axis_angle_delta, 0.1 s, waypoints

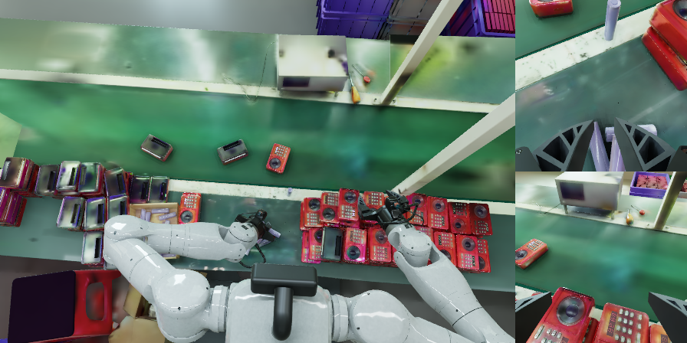R 366 -315 226, 79 21 -58, 27 -96 1, 89. L 288 41 72, 43 -30 -85, -49 -87 7, 29. Camera 29 48 1366, 33 2 -94, 7 -100 0

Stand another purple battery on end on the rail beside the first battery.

left position: -4.2 2.7 0.4; rotation: 0.47 0.87 0.16 26.4; gripper: 3.1
